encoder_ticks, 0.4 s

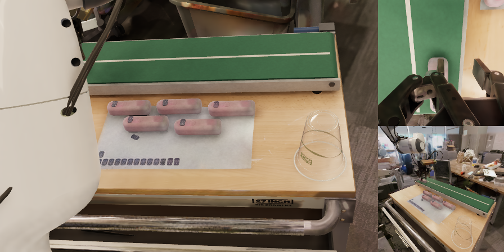R joints 8 36 19 -93 -14 125 -57, 623 275 95, 0 0 -100, -100 -1 0, 41. Camera -120 -195 697, 66 22 -72, 15 -98 -16
2138,2452,2264,988,1885,3472,1398,41

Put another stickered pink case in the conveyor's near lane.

2083,2366,2269,847,1907,3533,1355,41
